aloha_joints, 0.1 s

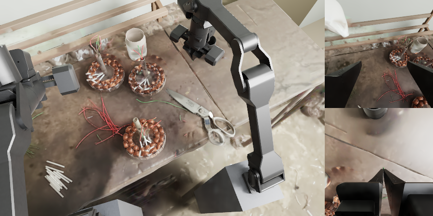R joints 7 134 124 -80 0 62, 452 -192 82, 1 -1 -100, -82 -57 0, 0. L joints 1 70 74 -43 0 1, 357 258 287, 78 1 -63, 0 -100 -1, 86. Camera -15 56 763, 41 -11 -91, -28 -96 0
[0.022, 1.227, 1.292, -0.750, 0.003, 0.024, 1.00, 0.125, 2.338, 2.165, -1.392, 0.007, 1.091, 0.00]

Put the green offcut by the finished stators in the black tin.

[0.022, 1.227, 1.292, -0.750, 0.003, 0.024, 1.00, 0.100, 2.325, 2.153, -1.298, 0.116, 0.744, 0.00]
